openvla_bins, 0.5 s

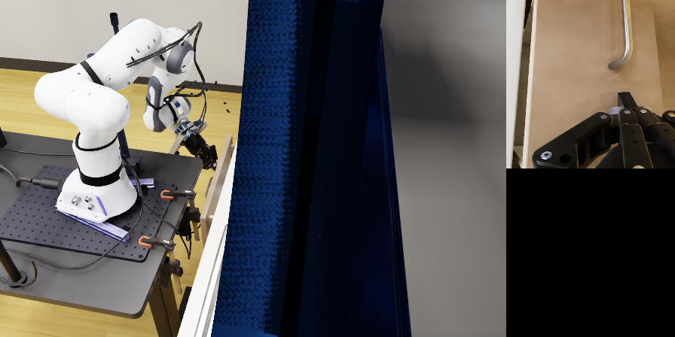R -133 8 1712, 64 74 -21, -47 60 65, 0. Camera 1223, 0 -74 -68

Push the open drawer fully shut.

161 131 123 128 127 128 0
